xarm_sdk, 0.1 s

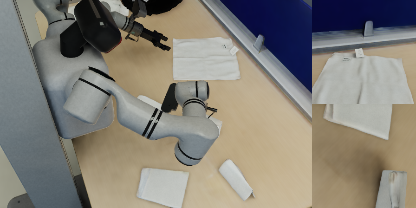R 382 -103 130, 34 35 -88, 63 61 48, 9. L 424 327 143, 80 -21 -56, -24 -97 2, 64. Camera -70 -785 1082, 25 62 -74, 93 -37 0
right.set_servo_cartesian([381.5, -103.3, 130.1, 151.1, -0.7, 134.7])
right.set_gripper_position(121)
left.set_servo_cartesian([424.4, 326.6, 142.8, 177.8, -55.9, -12.2])
left.set_gripper_position(850)

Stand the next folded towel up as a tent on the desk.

right.set_servo_cartesian([378.4, -109.2, 126.1, 149.4, -0.2, 134.8])
right.set_gripper_position(0)
